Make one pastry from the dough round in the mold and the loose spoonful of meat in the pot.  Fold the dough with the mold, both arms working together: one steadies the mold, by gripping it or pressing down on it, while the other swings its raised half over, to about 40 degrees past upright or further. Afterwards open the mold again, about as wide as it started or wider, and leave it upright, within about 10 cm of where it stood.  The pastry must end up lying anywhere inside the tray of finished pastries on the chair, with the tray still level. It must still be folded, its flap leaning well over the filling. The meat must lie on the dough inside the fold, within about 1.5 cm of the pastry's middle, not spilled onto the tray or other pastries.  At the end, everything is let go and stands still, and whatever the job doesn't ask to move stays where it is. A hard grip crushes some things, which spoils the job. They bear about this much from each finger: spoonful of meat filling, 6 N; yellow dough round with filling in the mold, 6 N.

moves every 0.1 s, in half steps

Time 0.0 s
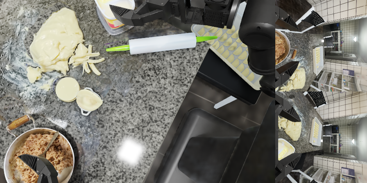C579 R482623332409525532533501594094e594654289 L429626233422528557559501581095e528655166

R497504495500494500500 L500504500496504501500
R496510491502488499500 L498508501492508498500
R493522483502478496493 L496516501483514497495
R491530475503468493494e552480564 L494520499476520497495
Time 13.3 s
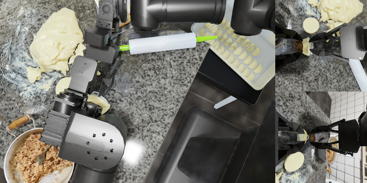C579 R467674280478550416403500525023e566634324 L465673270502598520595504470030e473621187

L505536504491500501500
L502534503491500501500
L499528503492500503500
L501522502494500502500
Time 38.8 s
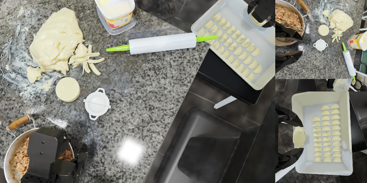C579 R619727366500600500434500575070e626584343 L459655244511589544597500475035e479622149

R505530504497498502500
R509552506496496505500
R515566512498496504500
R516562509
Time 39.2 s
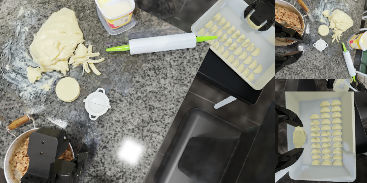C579 R620738366497600497433500574070e621595344 L459655244511589544597500475035e479622149

R515556512498496501500
R515552512
R517548511497498499500
R513538508498498501500
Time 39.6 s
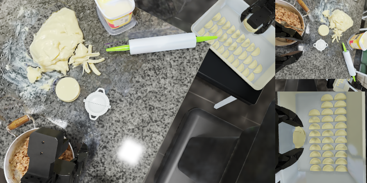C579 R621748368495600495432500573070e616609341 L459655244511589544597500475035e479622149

R511520509
R509516506
R504518507
R503522501
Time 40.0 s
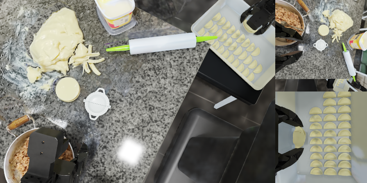C579 R623752369495600495431500573070e615616338 L459655244511589544597500475035e479622149

R504518502
R503514505
R502512503500498500500
R502512503
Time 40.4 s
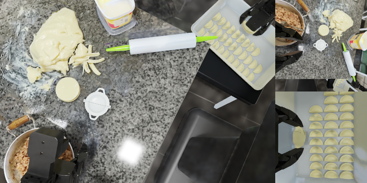C579 R623755369495600495431500572070e614622335 L459655244511589544597500475035e479622149

R502512503
R502508503
R501502504e502518484
Re502510492
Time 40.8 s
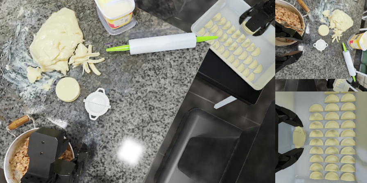C579 R623756369495600496431500572070e613626332 L459655244511589544597500475035e479622149

Re502508492
Re502508492
Re502508492
Re502508492
